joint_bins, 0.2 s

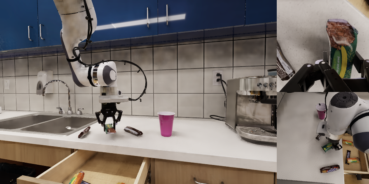R joints 5 25 -2 -114 1 139 -35, 606 30 232, -1 0 -100, -57 82 0, 47. Camera -44 -259 444, 98 20 -3, 20 -98 -1

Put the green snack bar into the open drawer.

128 126 128 128 128 126 128 20
